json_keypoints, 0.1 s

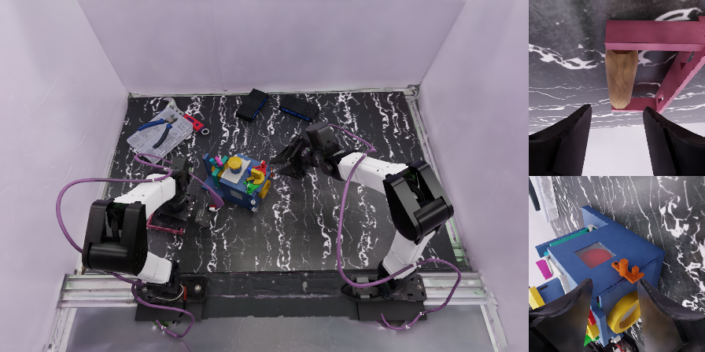R 355 -7 104, 45 62 -64, -30 -57 -76, 43. L 228 353 37, 4 25 -97, -98 20 1, 47. Camera -178 29 962, 50 1 -87, -1 -100 -1
{"right": {"points": [300.8, -81.2, 180.6, 364.6, 11.1, 127.7, 345.9, -24.8, 79.7]}, "left": {"points": [223.0, 322.4, 153.1, 195.1, 359.5, 37.4, 260.8, 346.2, 36.7]}}

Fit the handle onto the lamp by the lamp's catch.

{"right": {"points": [300.6, -81.2, 180.5, 364.4, 11.1, 127.6, 345.7, -24.7, 79.6]}, "left": {"points": [221.1, 324.3, 138.6, 190.8, 362.5, 23.9, 256.7, 349.0, 21.8]}}
